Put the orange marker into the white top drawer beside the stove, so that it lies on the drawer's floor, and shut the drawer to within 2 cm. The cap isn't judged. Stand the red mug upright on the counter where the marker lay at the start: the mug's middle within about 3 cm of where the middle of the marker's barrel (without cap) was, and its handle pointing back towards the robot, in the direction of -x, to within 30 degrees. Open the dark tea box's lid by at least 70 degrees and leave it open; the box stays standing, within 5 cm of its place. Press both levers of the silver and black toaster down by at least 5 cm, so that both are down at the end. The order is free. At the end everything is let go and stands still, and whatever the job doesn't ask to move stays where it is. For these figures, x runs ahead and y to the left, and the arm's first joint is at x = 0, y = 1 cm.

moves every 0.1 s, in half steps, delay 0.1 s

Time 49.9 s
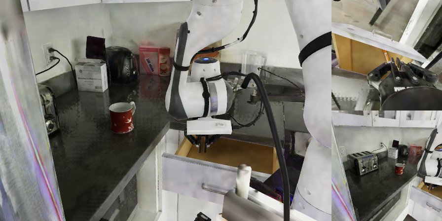C526 R532642456505598516400505505013e538484390

R475486406513528502491
R480486419510522501500
R487514438507518500500
R494540459505514501500
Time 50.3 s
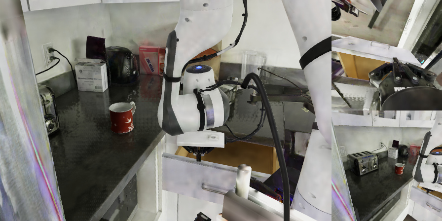C526 R528643444508598521401505515003e532485384

R501554474505512501490
R509574495503510501498
R513586513503508501498
R507576524501506502500
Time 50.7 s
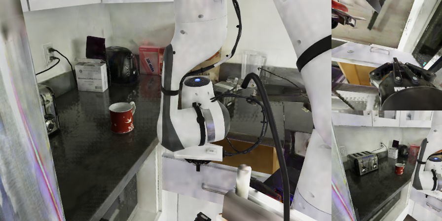C526 R528650440509597522402504519000e529489387

R505556536
R505536544
R502518550
R503508552
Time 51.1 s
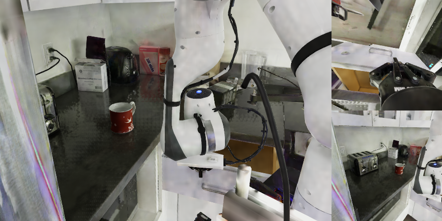C526 R531658444510597522402505521000e528497396

R507504552
R512502556
R520502577511502498500
R527502598521506497500
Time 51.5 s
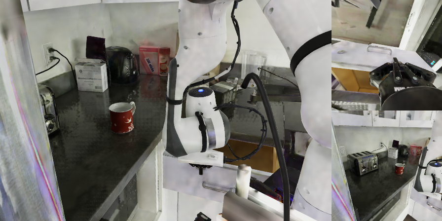C526 R532659450509597522403504522000e530499399

R526502587520504495500
R529502597526506494500
R530504603531508493500
R524502584526508494500
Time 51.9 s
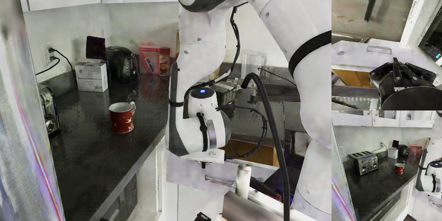C526 R536659460511595530403503524000e529503401

R525504590531510493500
R526504596534510494500
R520502581527510495500
R525502590529510494500
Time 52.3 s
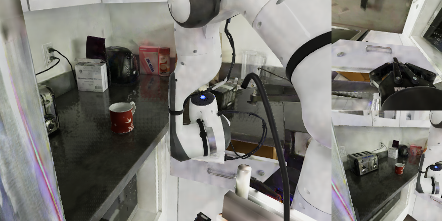C526 R539660471515590541404503528000e526510403

R527502598532510495500
R522498585527508495500
R522498585526508496500e465564495
R520498581521508497500e468560493
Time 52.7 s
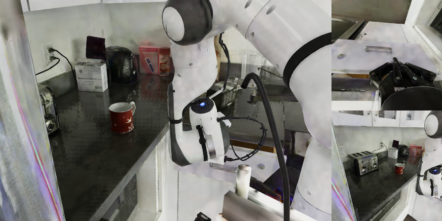C526 R543661480519584551405502532000e523518404

R513496569520506498500
R510496564513502499500
R508496558510500501500
R508494553505500501500
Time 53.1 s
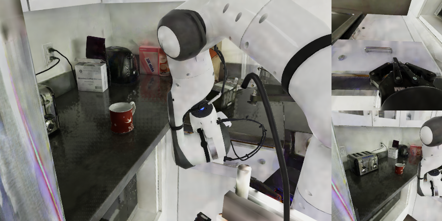C526 R546661488522580556406502535000e520524404

R505494544
R503494540
R502494538e501508502
R502494538e501508502
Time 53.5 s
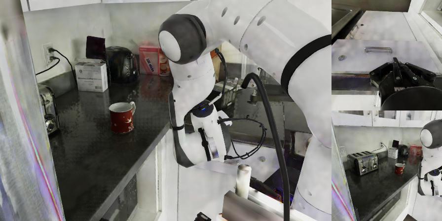C526 R548661492522579557406501535000e521525405

R502494538
R502494538
R501494534
R498494529
